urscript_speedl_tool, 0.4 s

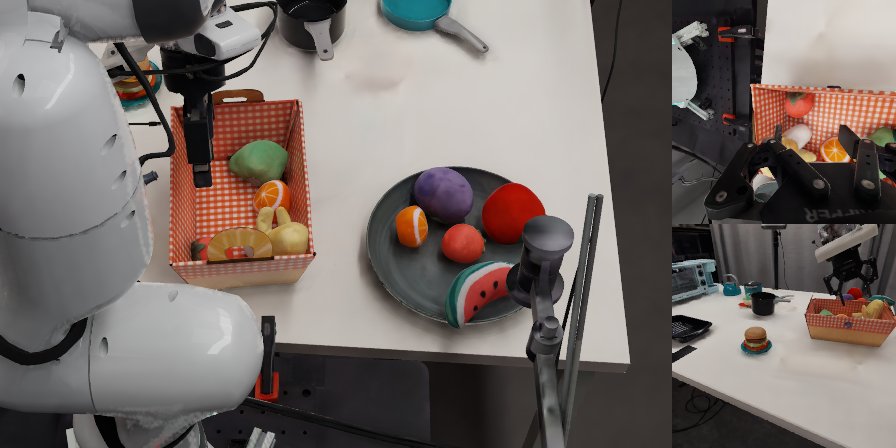R -166 967 775, 2 91 -41, -8 41 91, 70. Camera 1107, 0 81 58, 100 0 0

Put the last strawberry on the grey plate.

speedl(in_tool([0.000, 0.000, 0.001, 0.01, 0.00, 0.01]), a=5)
rq_move(52)
